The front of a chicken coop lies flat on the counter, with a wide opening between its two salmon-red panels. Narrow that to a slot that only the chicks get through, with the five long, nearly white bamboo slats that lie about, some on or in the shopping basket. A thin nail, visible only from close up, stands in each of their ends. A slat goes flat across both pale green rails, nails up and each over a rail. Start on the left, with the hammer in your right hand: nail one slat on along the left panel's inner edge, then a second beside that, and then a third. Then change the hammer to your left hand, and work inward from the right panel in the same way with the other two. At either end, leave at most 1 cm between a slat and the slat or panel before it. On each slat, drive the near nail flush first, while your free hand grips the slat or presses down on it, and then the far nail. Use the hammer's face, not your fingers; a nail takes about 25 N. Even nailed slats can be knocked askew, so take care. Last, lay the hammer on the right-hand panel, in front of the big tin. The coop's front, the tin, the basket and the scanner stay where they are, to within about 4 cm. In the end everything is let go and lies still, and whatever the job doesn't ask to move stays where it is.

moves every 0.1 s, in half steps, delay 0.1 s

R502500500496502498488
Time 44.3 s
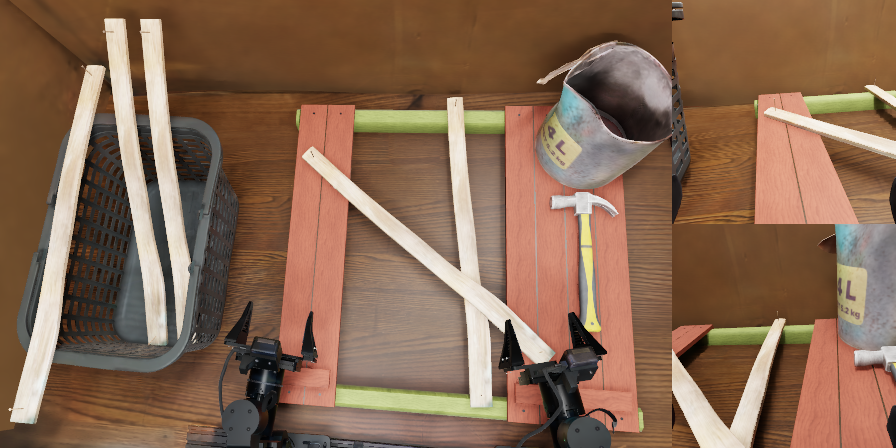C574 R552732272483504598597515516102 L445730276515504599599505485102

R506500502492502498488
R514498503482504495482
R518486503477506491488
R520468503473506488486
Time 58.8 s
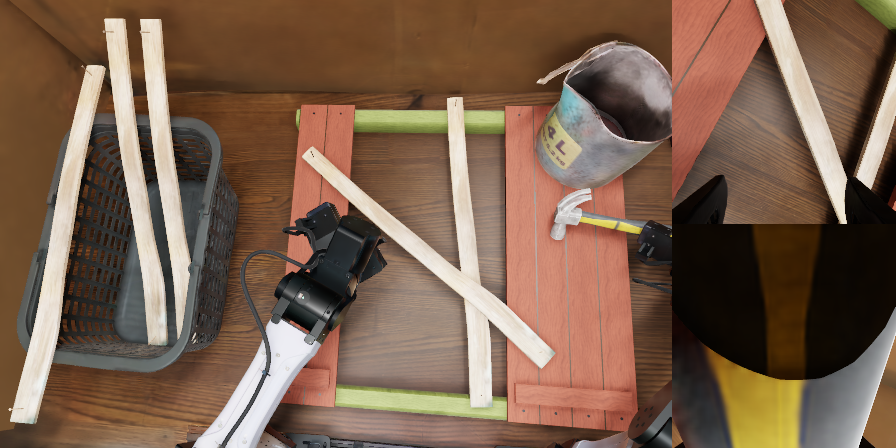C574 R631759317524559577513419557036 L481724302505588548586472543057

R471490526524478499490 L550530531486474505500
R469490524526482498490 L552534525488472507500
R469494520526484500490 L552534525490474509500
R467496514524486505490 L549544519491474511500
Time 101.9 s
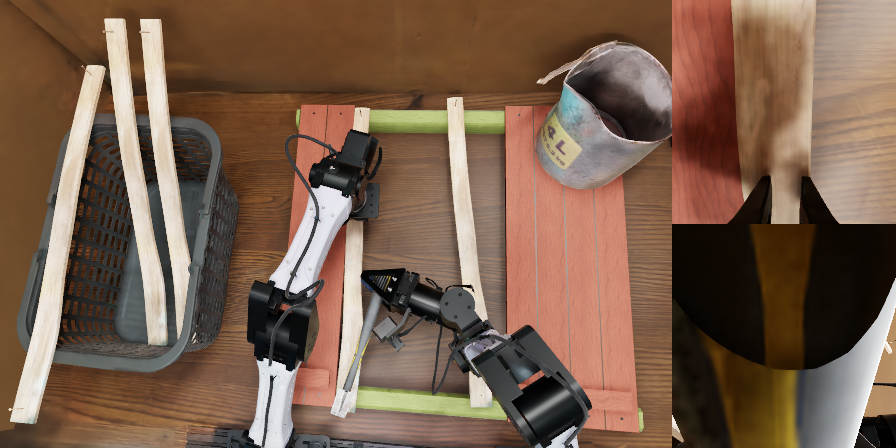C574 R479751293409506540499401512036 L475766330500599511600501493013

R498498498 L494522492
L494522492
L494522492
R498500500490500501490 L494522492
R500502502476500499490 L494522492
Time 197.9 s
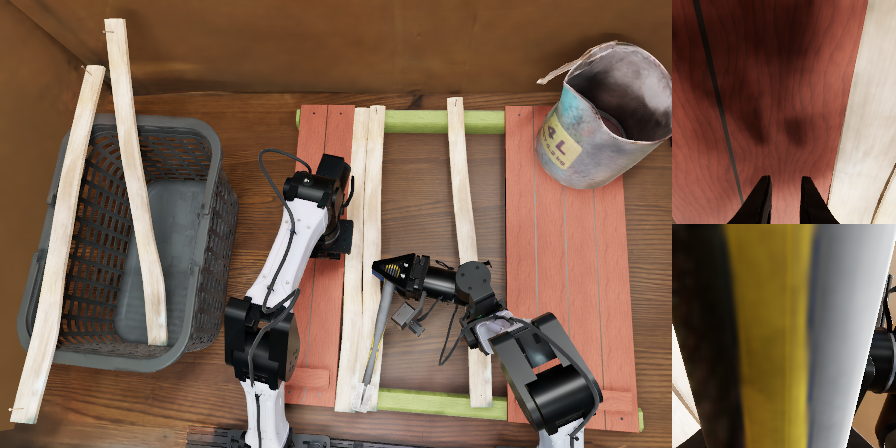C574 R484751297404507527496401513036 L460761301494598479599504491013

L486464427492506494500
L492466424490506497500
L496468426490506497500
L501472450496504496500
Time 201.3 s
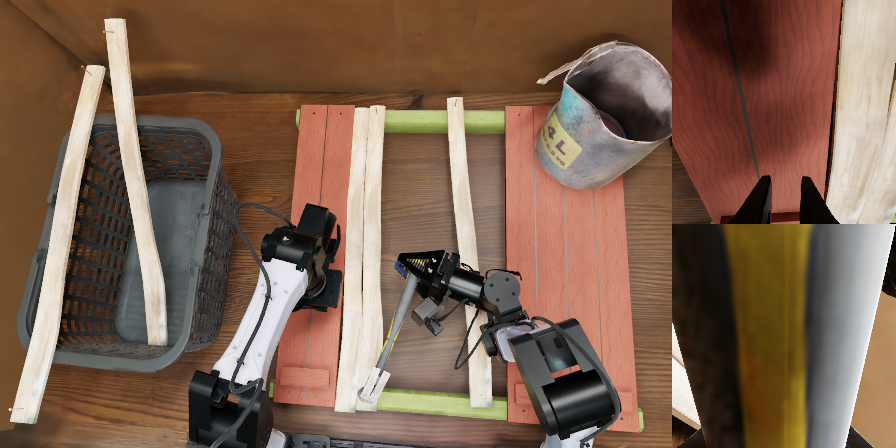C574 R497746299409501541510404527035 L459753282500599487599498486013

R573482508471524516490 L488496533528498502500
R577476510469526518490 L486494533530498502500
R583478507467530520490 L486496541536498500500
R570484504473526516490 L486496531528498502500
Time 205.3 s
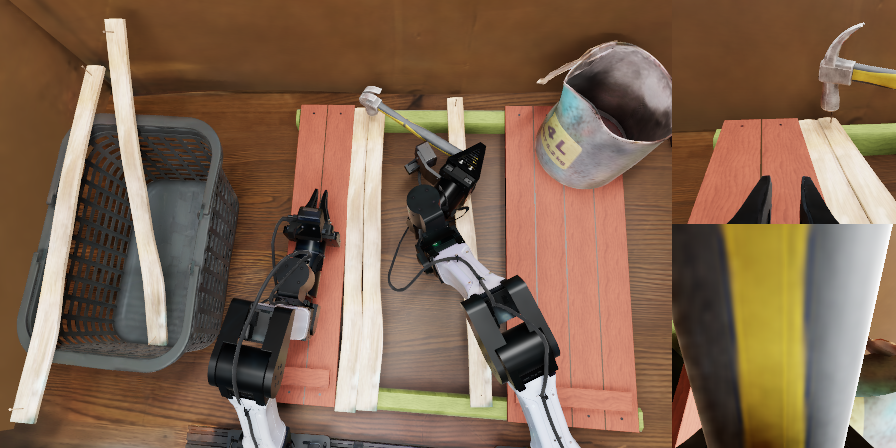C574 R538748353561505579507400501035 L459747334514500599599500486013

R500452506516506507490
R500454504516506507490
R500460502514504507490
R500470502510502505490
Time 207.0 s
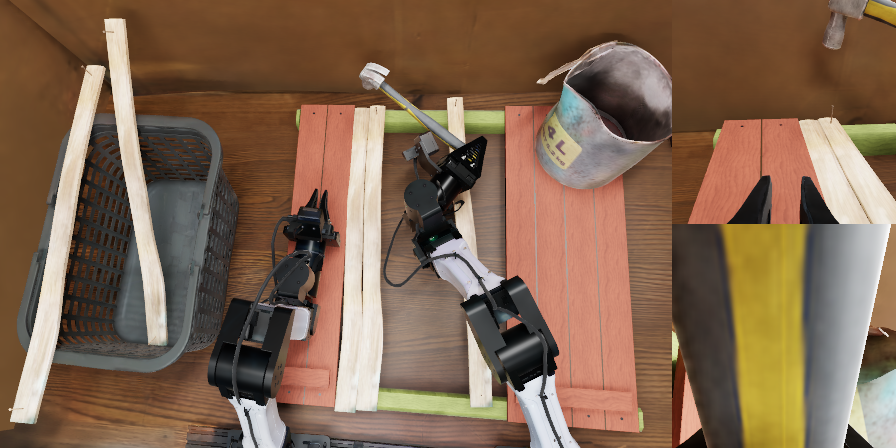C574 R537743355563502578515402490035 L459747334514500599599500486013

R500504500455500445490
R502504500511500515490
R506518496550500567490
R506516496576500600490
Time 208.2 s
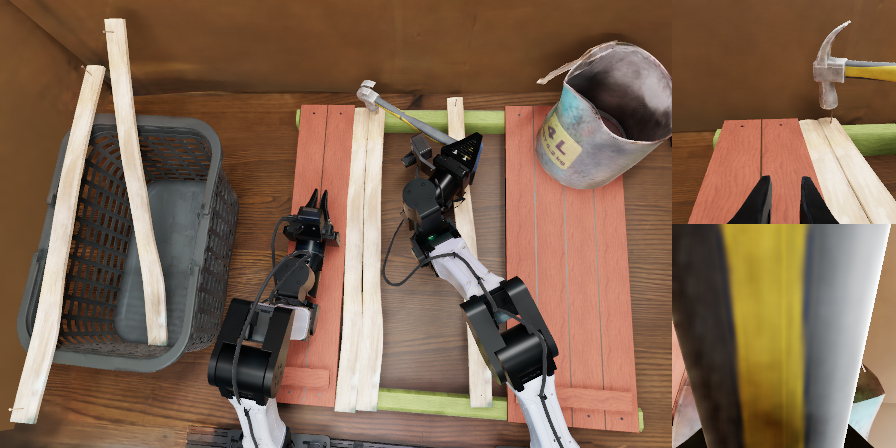C574 R536742355563502578504400498035 L459747334514500599599500486013

R506518496533500544490
R506520496479500477490
R506528496427500416490
R506528496401500384490
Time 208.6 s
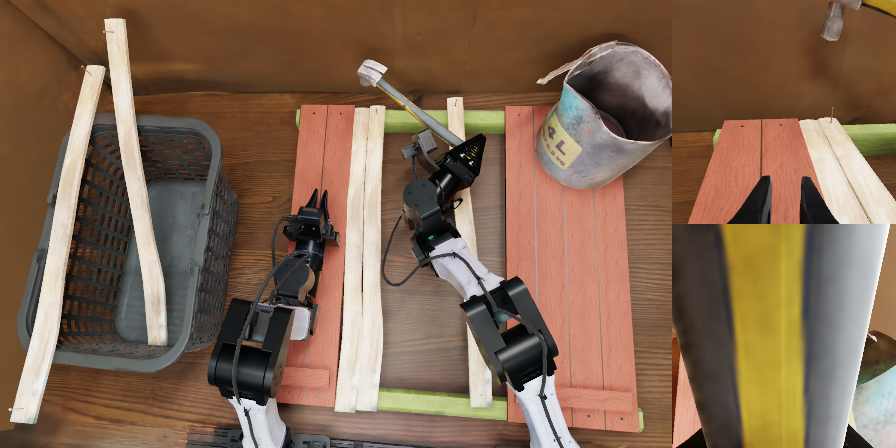C574 R536741355563500578516402488035 L459747334514500599599500486013

R506528496451500443490
R506524496507500514490
R506526496550500569490
R506528498576500602490
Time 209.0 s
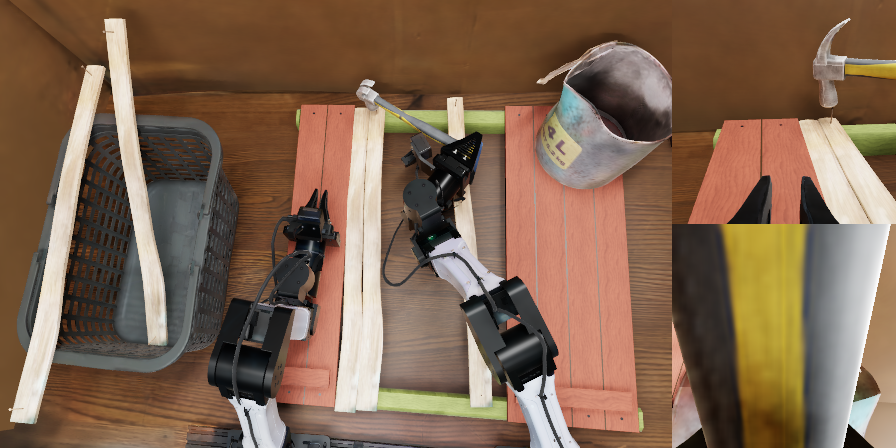C574 R536741355563501578505400497035 L459747334514500599599500486013

R508526496531500544490
R508528496477500475490
R508530496427500416490
R508532496401502384490
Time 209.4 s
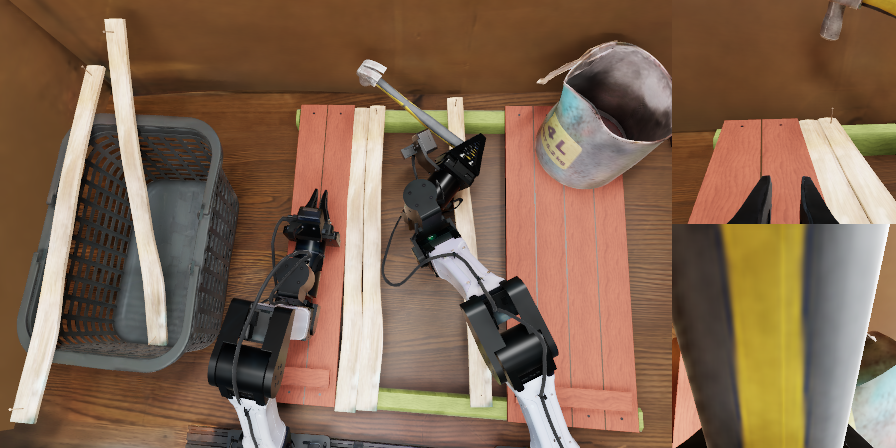C574 R536741355563500578516402488035 L459747334514500599599500486013

R508532496449500445490
R506530496505500512490
R508528496522500533490
R508528496518500527490
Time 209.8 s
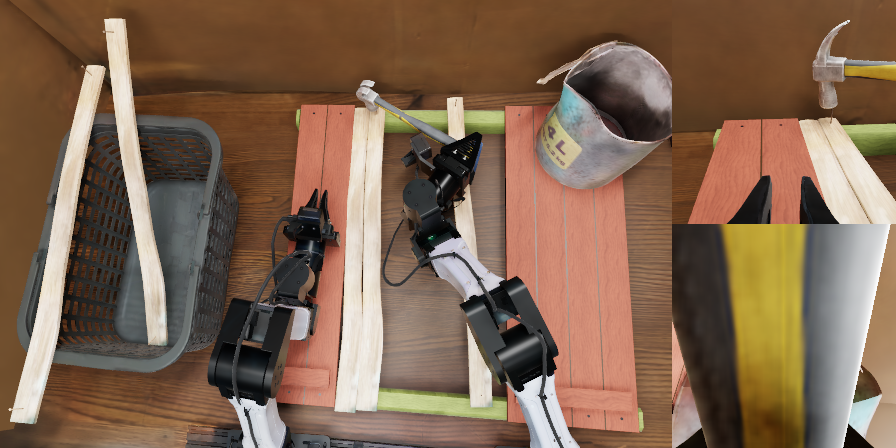C574 R536741355563501578502400499035 L459747334514500599599500486013

R508528496505500512490
R508530496
R508530496
R508530496494500498490
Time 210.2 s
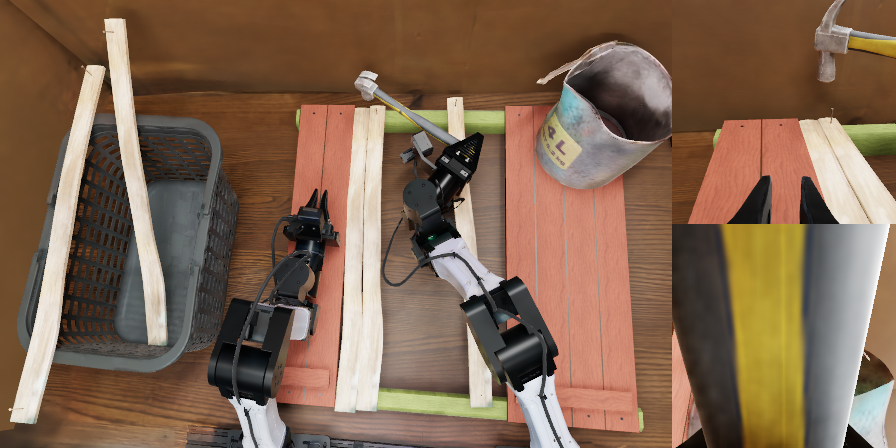C574 R536741355563501578508401494035 L459747334514500599599500486013

R508528496494500498490
R506528496494500496490
R506524498494500496490
R502518500
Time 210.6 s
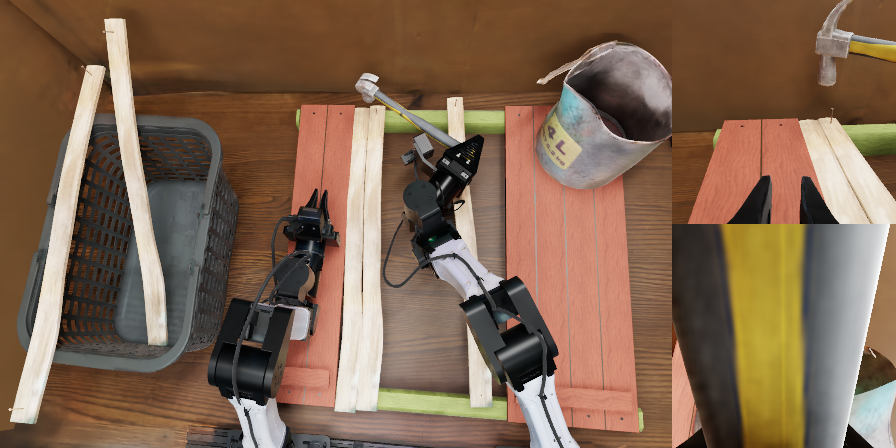C574 R536743354563501578508400495035 L459747334514500599599500486013

R502514500
R500512500
R500512500
R500508500
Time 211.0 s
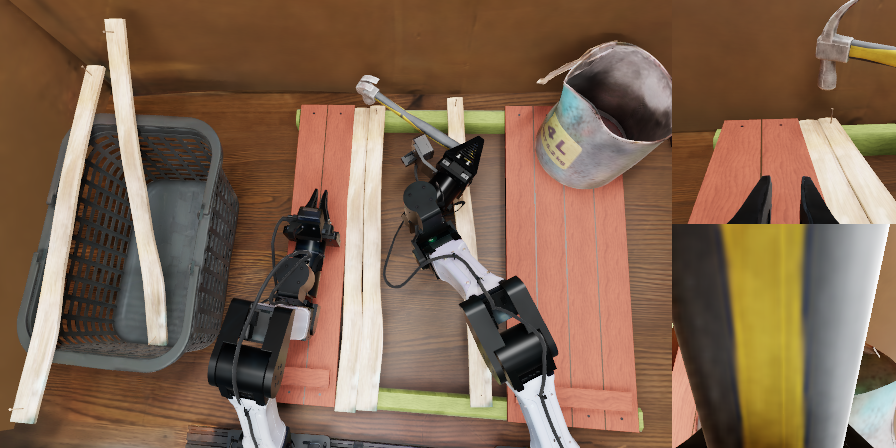C574 R536744354563502578508400496035 L459747334514500599599500486013

R500504500
hold
hold
hold
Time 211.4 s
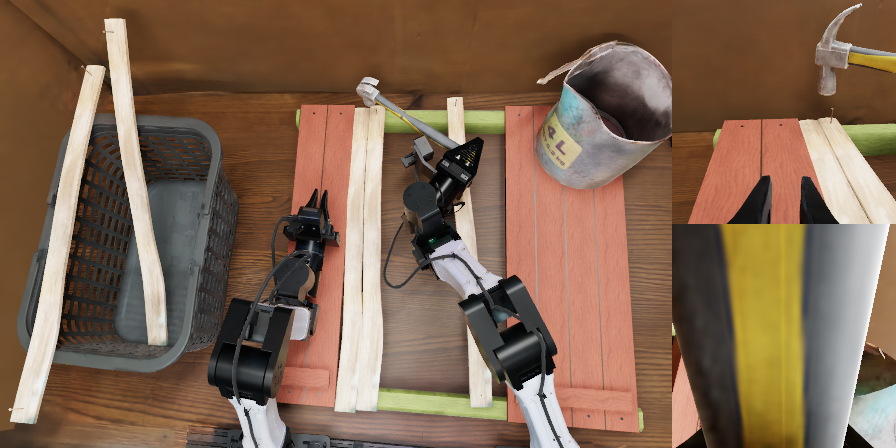C574 R536745354563502578507400497035 L459747334514500599599500486013

R504496500507500510490
R508494498513500519490
R508494498537502548490
R506488500558502573490
R506478502526502527490
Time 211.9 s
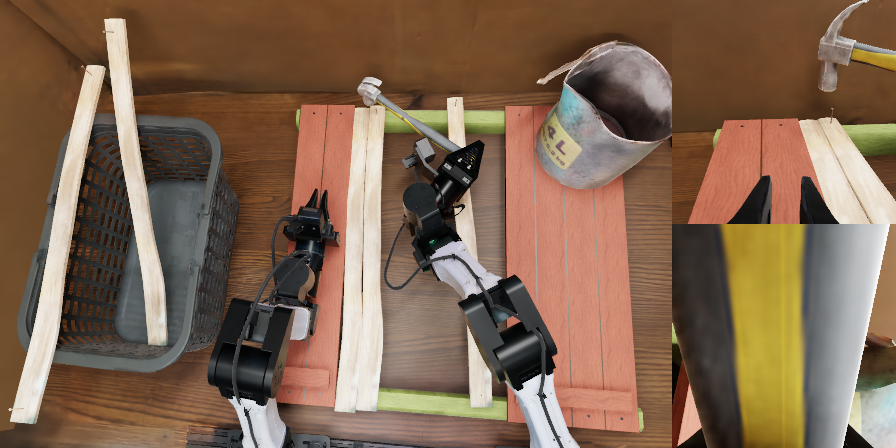C574 R536747354562504578521403488035 L459747334514500599599500486013

R504478502480500471490
R506482502435500418490
R506486502411498389490
R504484502461500450490
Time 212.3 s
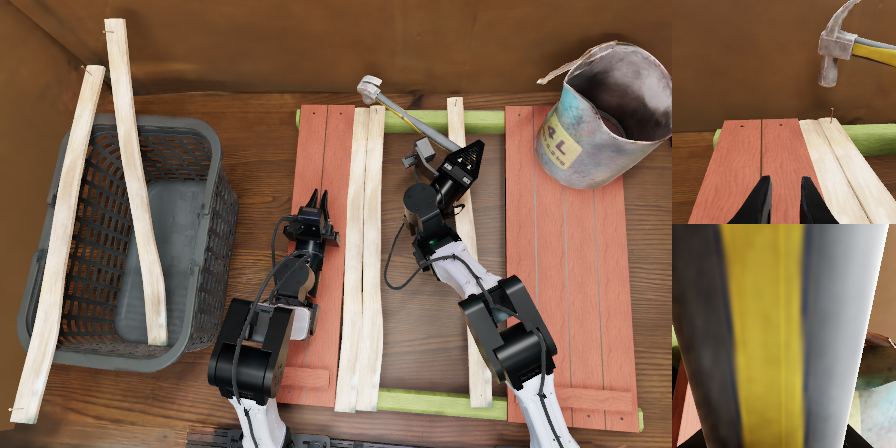C574 R537746354562503578501400503035 L459747334514500599599500486013

R504482502517502519490
R508498500550504563490
R508494502578504598490
R508488502539504548490
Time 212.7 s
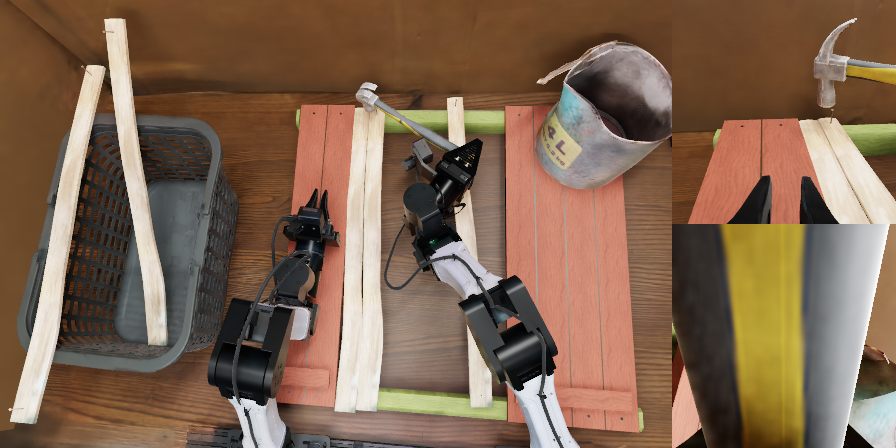C574 R536746354562503579516402492035 L459747334514500599599500486013

R508486502489502483490
R508488502441502423490
R508488500415500391490
R508490502463502452490
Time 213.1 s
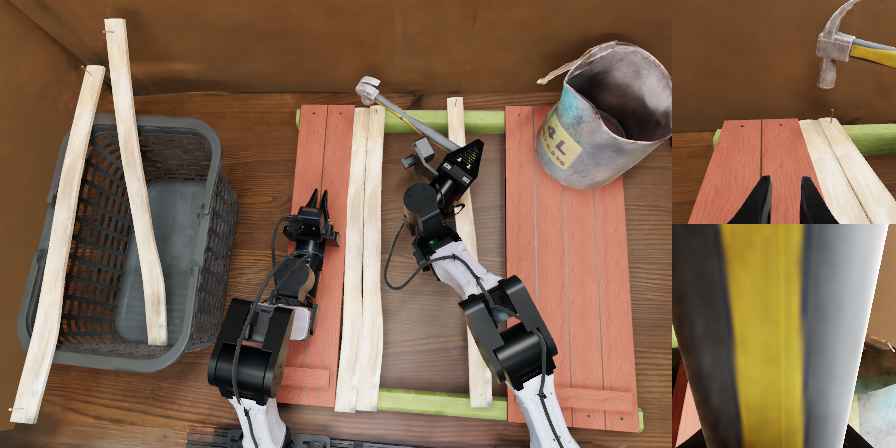C574 R536746354562503579500400504035 L459747334514500599599500486013

R508490502517502521490
R508500500550504565490
R508496500578504600490
R508488500539504548490
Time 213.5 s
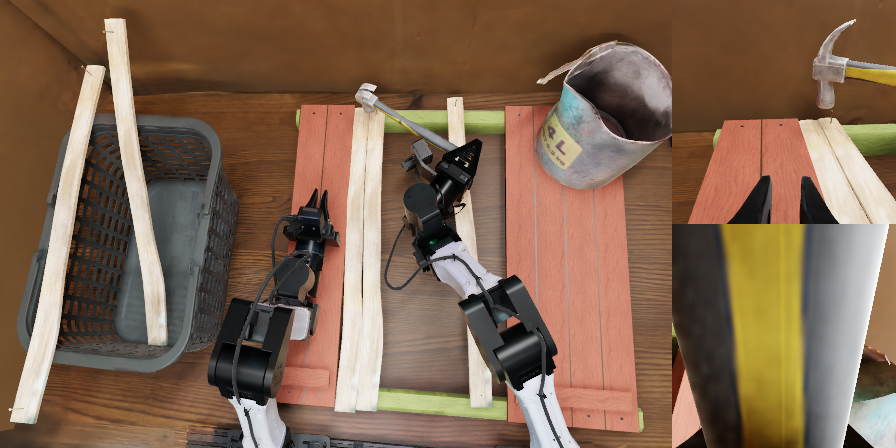C574 R536747354561503579516402492035 L459747334514500599599500486013

R508486500489504483490
R508490500439502423490
R508490500413502391490
R508490500463502452490
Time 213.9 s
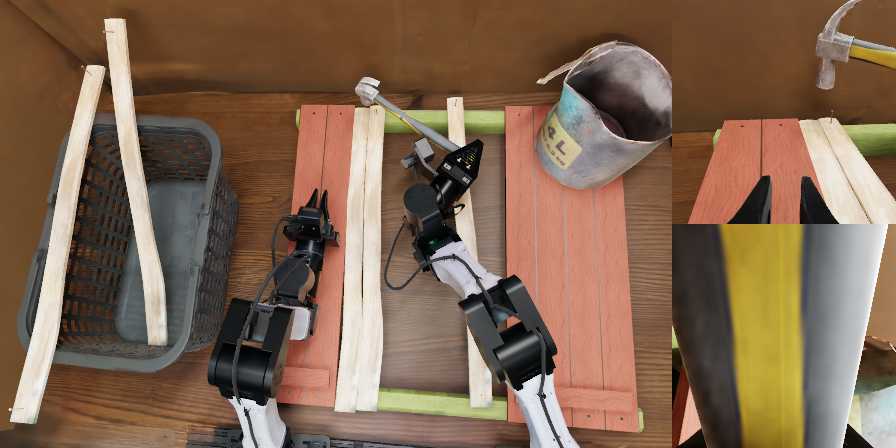C574 R536747354561503579500400504035 L459747334514500599599500486013

R508486502519504521490
R510498499550506565490
R510496499578506600490
R510488499539506546490
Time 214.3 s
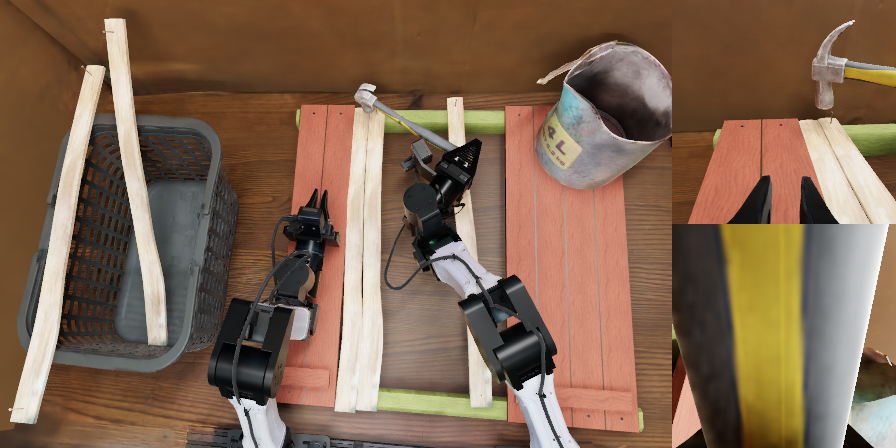C574 R536747354561503579517402491035 L459747334514500599599500486013

R510486499489504483490
R510492499439504421490
R508494500413502391490
R508494500461504450490
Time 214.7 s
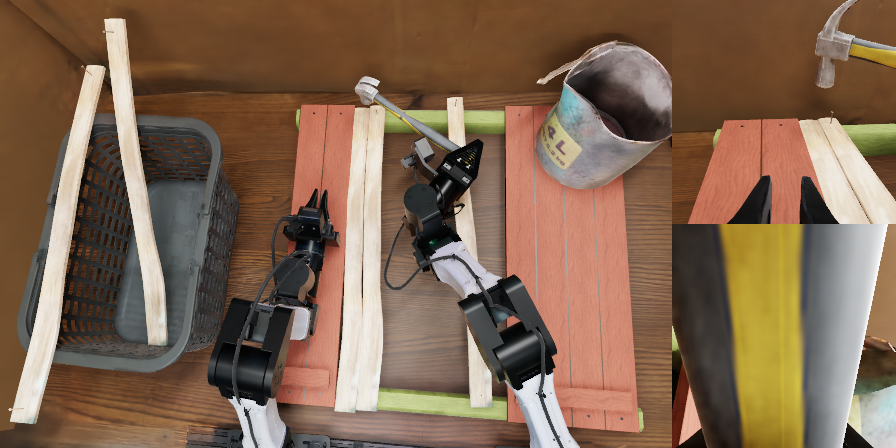C574 R536746354561503579500400504035 L459747334514500599599500486013

R508492500517504519490
R510500497550506565490
R510498497578506600490
R510492499539506548490
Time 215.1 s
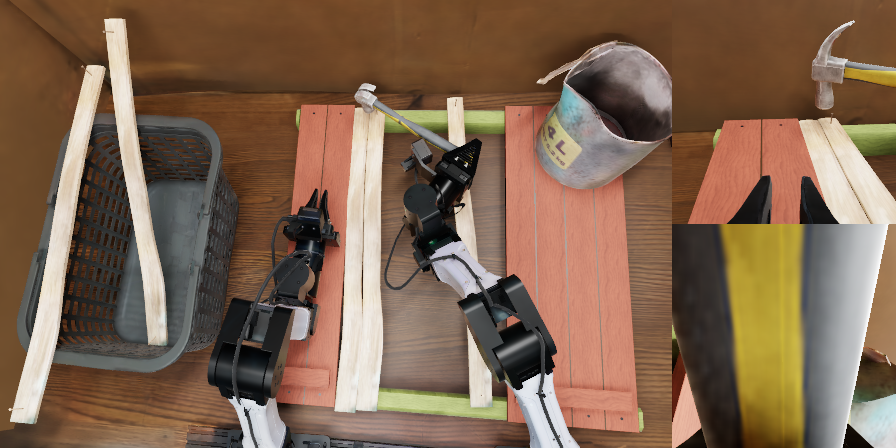C574 R536747354561503579516402491035 L459747334514500599599500486013

R510490499487504483490
R510492499439502423490
R508492500413502391490
R508492500463502450490
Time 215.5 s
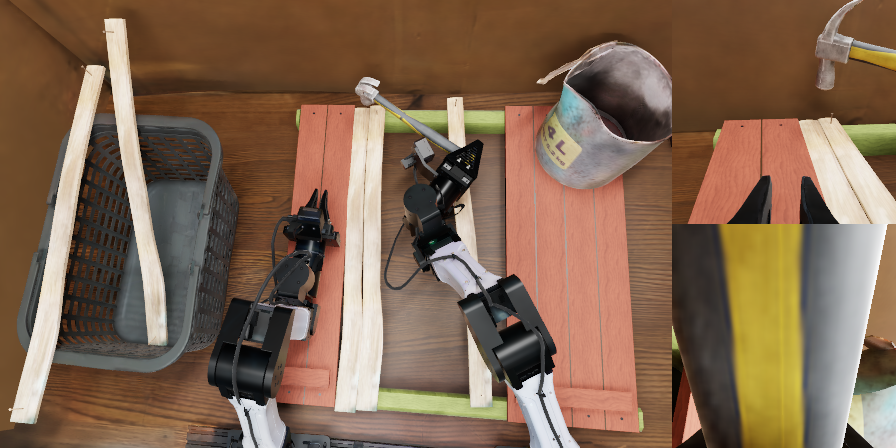C574 R536747354561503579500400504035 L459747334514500599599500486013

R508490500517504521490
R510500497550504565490
R510496499578506600490
R508486500541506548490
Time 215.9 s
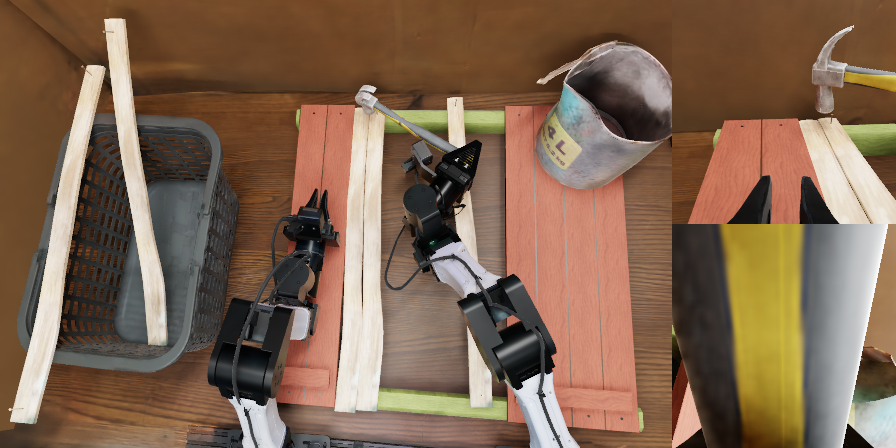C574 R536748354561504579516402492035 L459747334514500599599500486013

R508484502491504484490
R508488502441502423490
R508490502413502391490
R506490502463502452490
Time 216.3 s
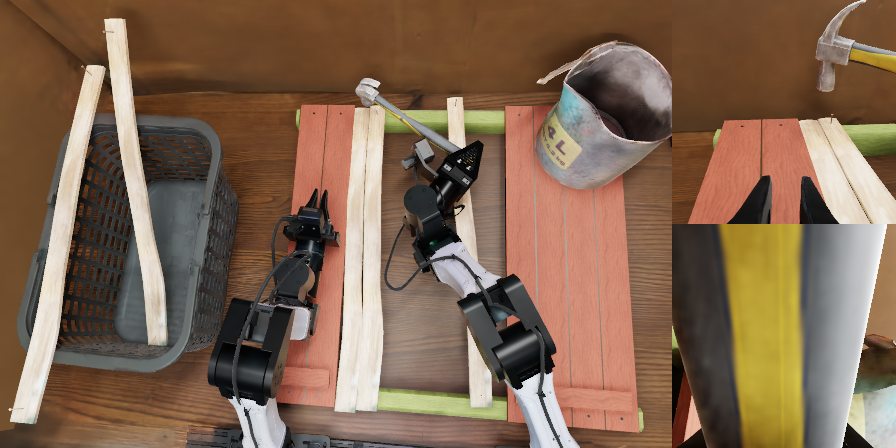C574 R536748354562503579500400504035 L459747334514500599599500486013

R506488502517504521490
R508498500550504565490
R508494500578506600490
R508486500541504548490
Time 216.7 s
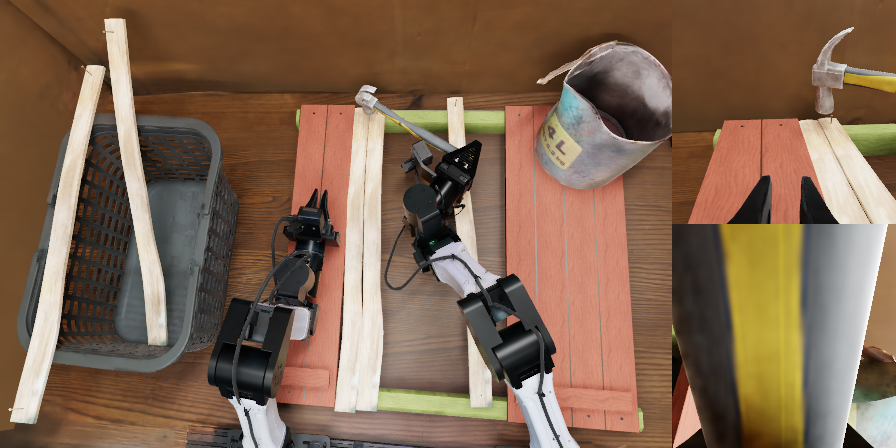C574 R536748354561504579516402492035 L459747334514500599599500486013

R508486500491504483490
R508490500441502423490
R508496500411502389490
R508496500461504450490
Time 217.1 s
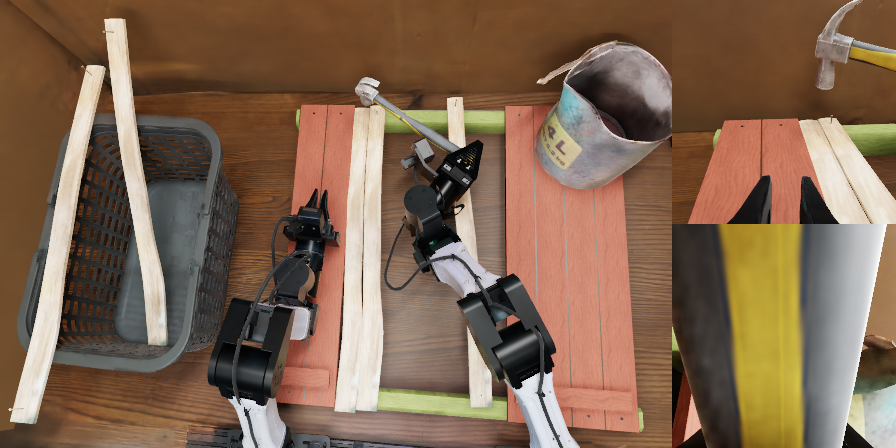C574 R536747354561503579500400503035 L459747334514500599599500486013

R508492502517504519490
R510500499550506567490
R508498500578506602490
R508490500539506548490
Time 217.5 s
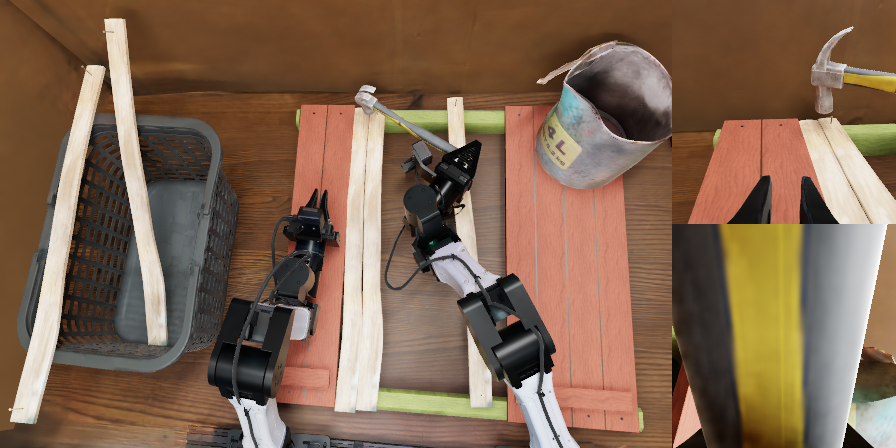C574 R536748354561504579516402492035 L459747334514500599599500486013

R510486499491504483490
R508490500441502423490
R508494500413502391490
R508494500461502450490
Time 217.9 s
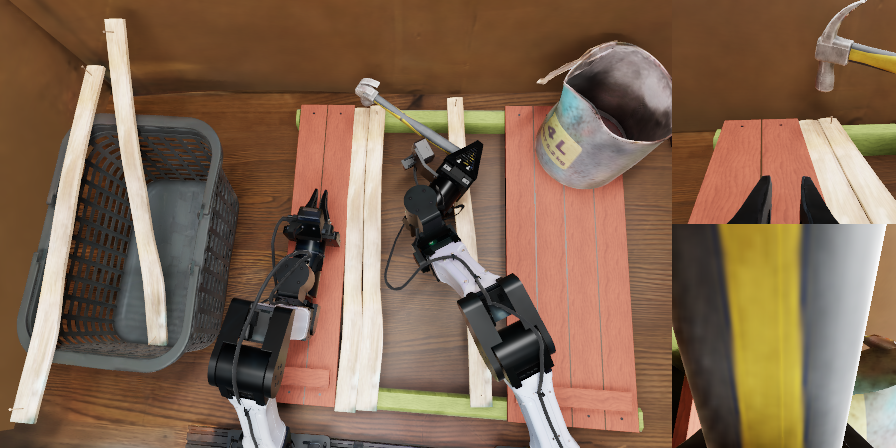C574 R536748354561503579500400504035 L459747334514500599599500486013

R508492502517504519490
R508500500552504567490
R508498500578506602490
R508490500539504548490
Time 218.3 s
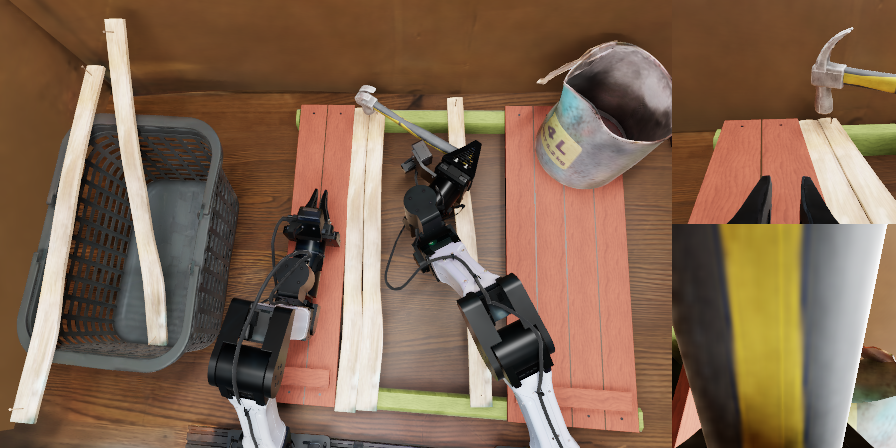C574 R536749354561503579516402491035 L459747334514500599599500486013

R508486500489504483490
R508488500441502423490
R508492500413502391490
R508492500461504450490
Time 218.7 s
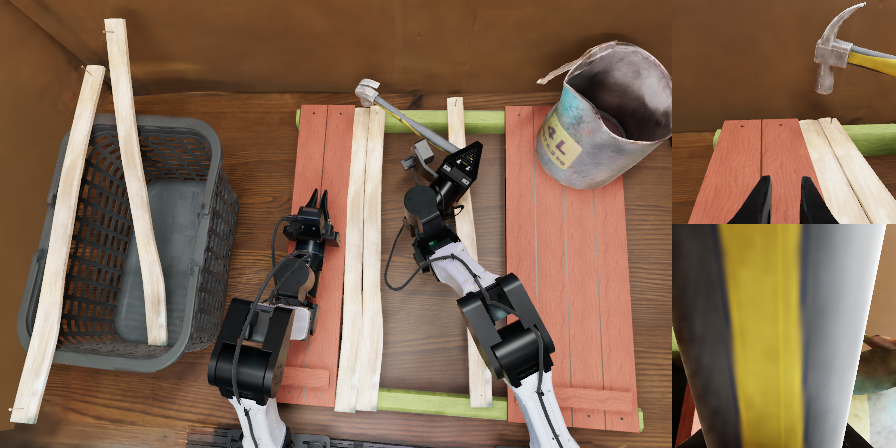C574 R536749354561503579500400504035 L459747334514500599599500486013

R508490500517504519490
R510496499522506529490
R510494499519504525490
R508492500513504515490
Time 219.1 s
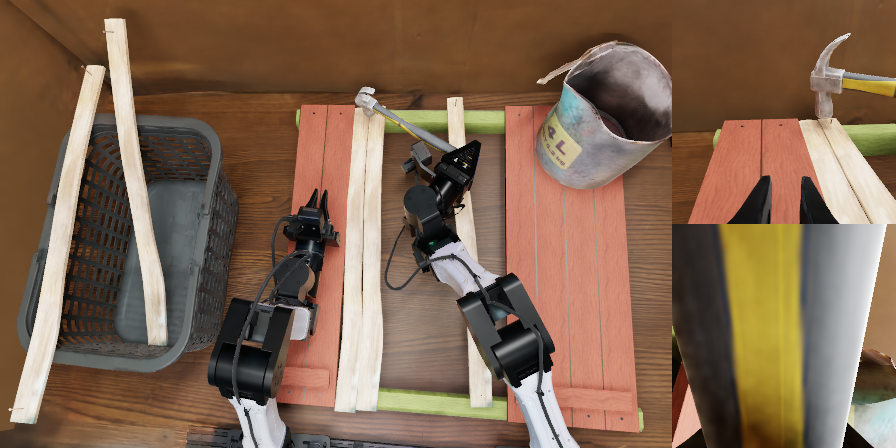C574 R536748354561503579505400500036 L459747334514500599599500486013

R508492500509504510490
R510492499506504506490
R508492500504504506490
R508492500504504504490
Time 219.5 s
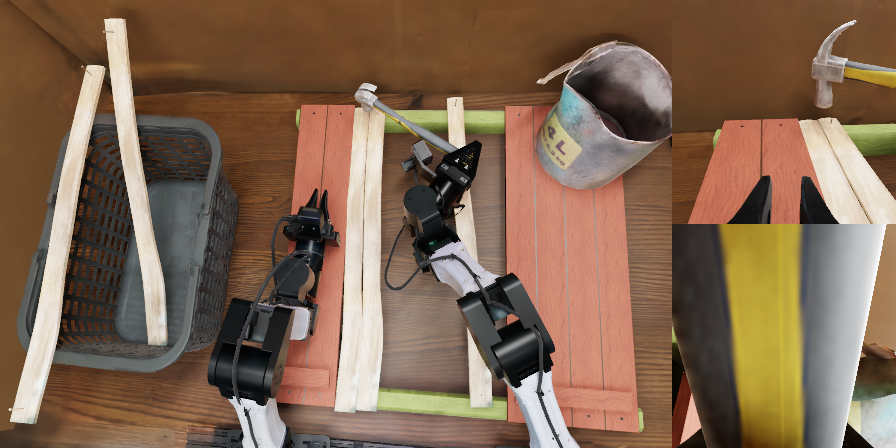C574 R536748354561503579508400498036 L459747334514500599599500486013

R508492500
R506490500
R504490502
R502490502
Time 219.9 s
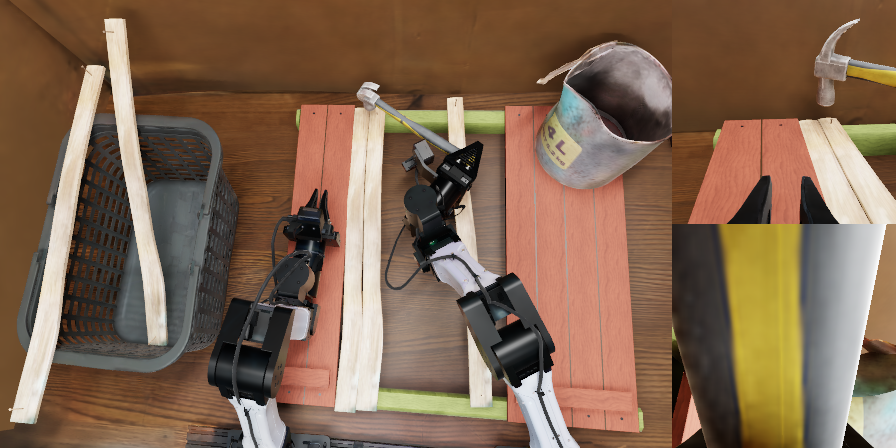C574 R537749354562503578508400497036 L459747334514500599599500486013

R500492502
R498492502
R498492502
R498494502
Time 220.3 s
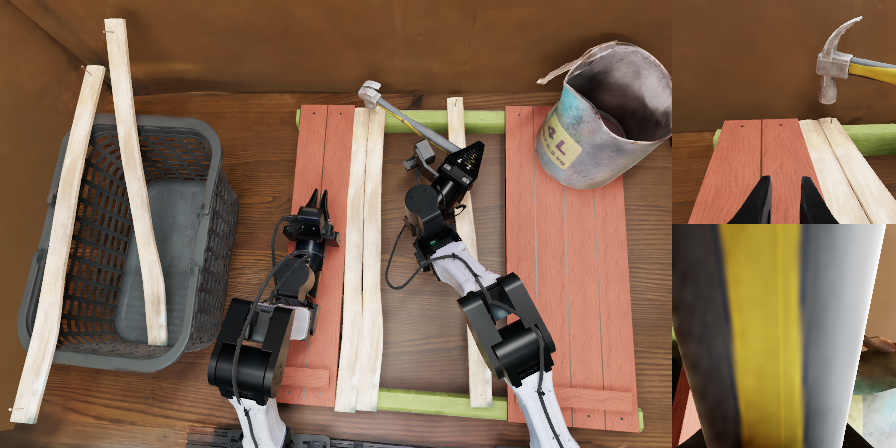C574 R537748354563503578509400497036 L459747334514500599599500486013

R498494500
R502494500507500510490
R506494500515500519490
R506494500537500546490
R504494500556500571490
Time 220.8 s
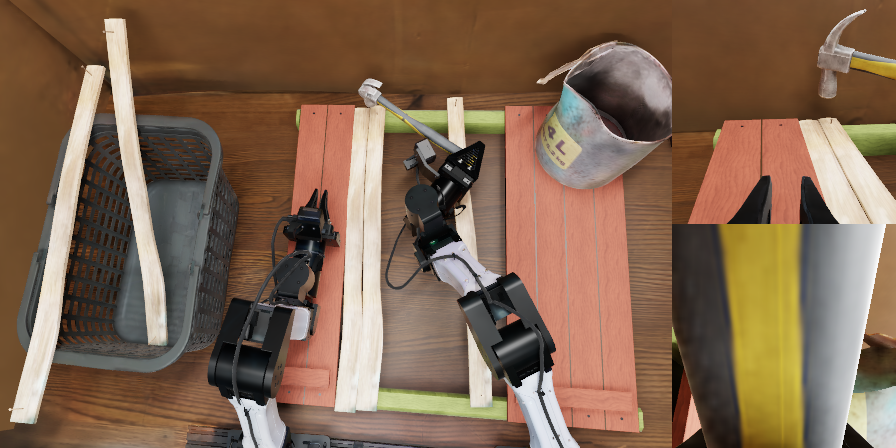C574 R537748354563503578516402491036 L459747334514500599599500486013

R502496500519500523490
R500496498472498466490
R500500498429498414490
R498502498405498383490
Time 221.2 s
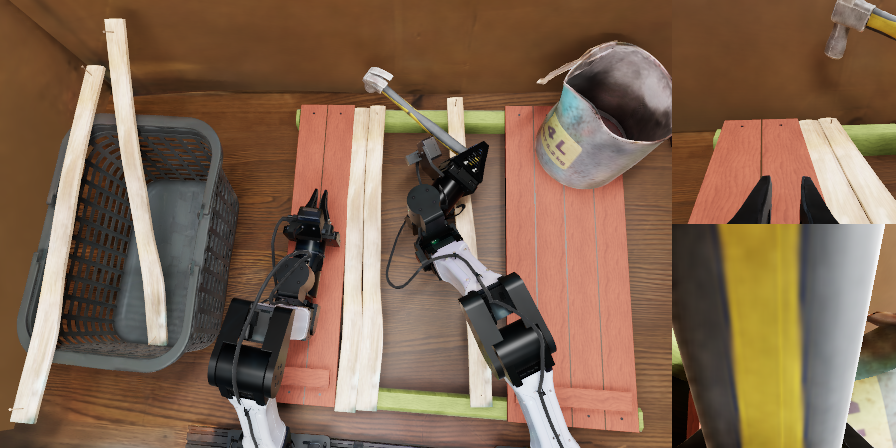C574 R538748354563502578517402488036 L459747334514500599599500486013

R498502498455498445490
R498502498511498515490
R500508498552500569490
R500504498580500601490
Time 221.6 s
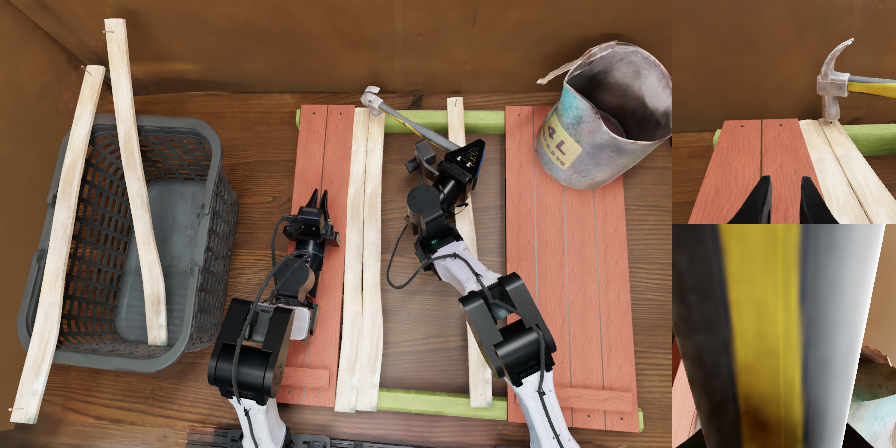C574 R538748354563502578506400498036 L459747334514500599599500486013

R500502498535500546490
R500504498481498479490
R500506498433498420490
R498506498407498387490
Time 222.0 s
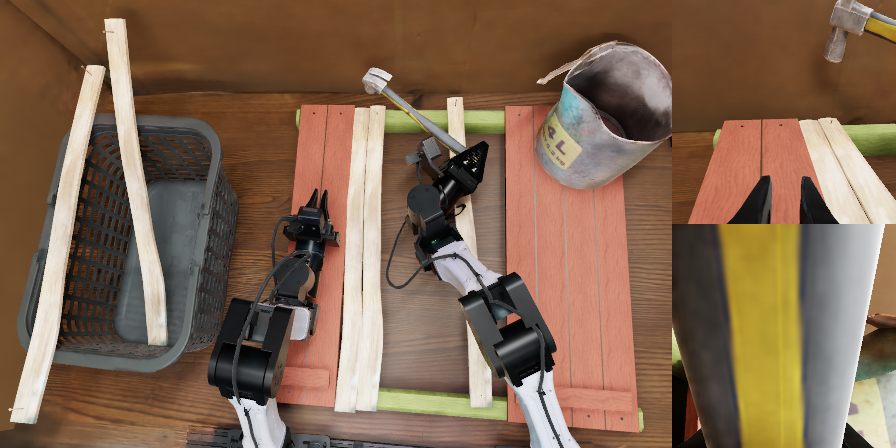C574 R538748354563502578517402489036 L459747334514500599599500486013

R498506498455498447490
R498506498511498515490
R498508498552500569490
R498508498580500601490
